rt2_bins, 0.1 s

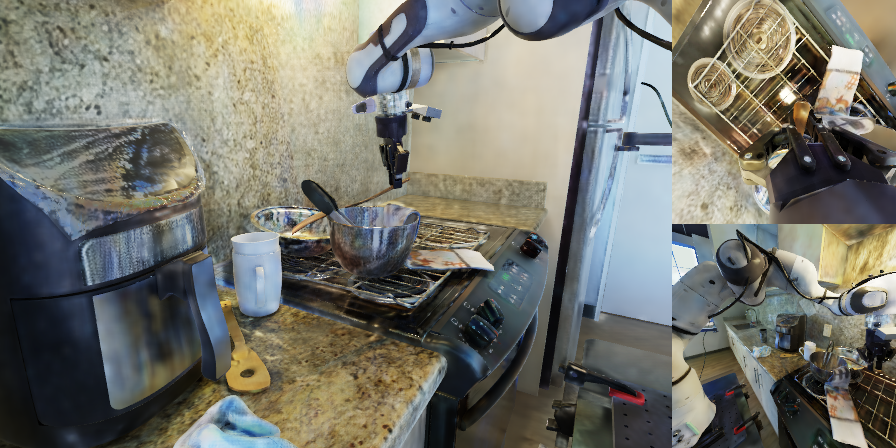R 638 -392 178, -3 -17 -98, -71 70 -10, 23. Camera 220 542 335, 52 -82 -25, -84 -54 0

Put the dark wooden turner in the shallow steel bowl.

0 129 129 124 127 128 128 254
